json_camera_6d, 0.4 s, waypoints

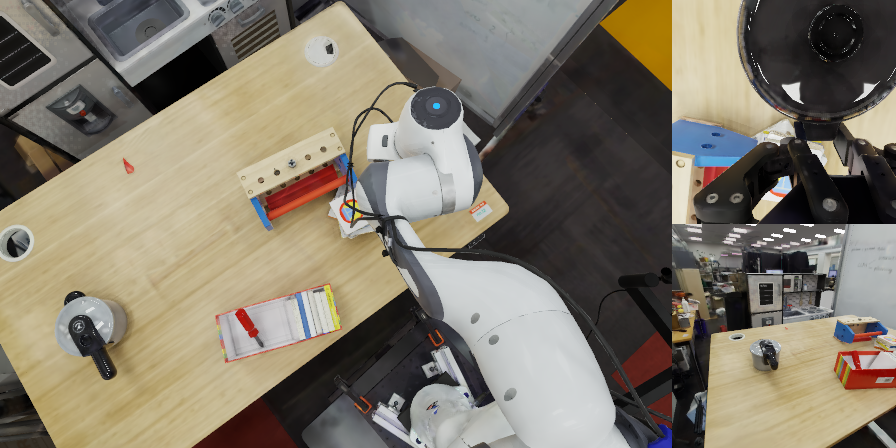R 150 -105 907, 5 16 99, 62 77 -15, 27. Camera 1044, 0 -19 -98
{"arm": {"position": [0.150, -0.105, 0.907], "rotation": [0.783, -0.619, 0.061, 0.620, 0.770, -0.152], "gripper": 0.027}}

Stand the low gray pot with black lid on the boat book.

{"arm": {"position": [0.026, -0.020, 0.893], "rotation": [0.818, -0.571, 0.060, 0.573, 0.805, -0.153], "gripper": 0.000}}
